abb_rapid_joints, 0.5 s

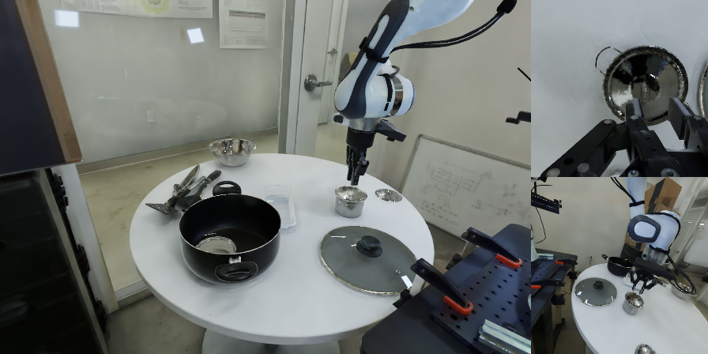R joints -1 32 -10 -125 13 156 -79, 535 -112 116, -1 0 -100, -85 53 1, 30. Camera 42 555 515, 73 -51 -45, -56 -83 3
MoveAbsJ [-0.7,31.8,-9.8,-125.3,13.0,156.0,-79.2], vmax, fine, tool0;
g_MoveTo 30.2;

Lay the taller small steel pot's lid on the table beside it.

MoveAbsJ [-3.5,37.1,-7.2,-123.6,12.9,160.5,-83.6], vmax, fine, tool0;
g_MoveTo 30.0;
